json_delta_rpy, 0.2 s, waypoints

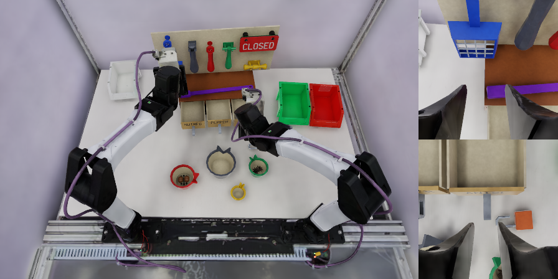R 333 -96 140, 76 5 -65, 6 -100 -2, 30. L 460 158 250, 94 4 -33, 6 -100 5, 45. Camera -166 14 957, 49 3 -87, 1 -100 -3

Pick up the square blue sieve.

{"right": {"grip": 0.36}, "left": {"position": {"x": 33.8, "y": 11.8, "z": 6.1}, "rotation": {"roll": 2.6, "pitch": -3.8, "yaw": -0.5}}}
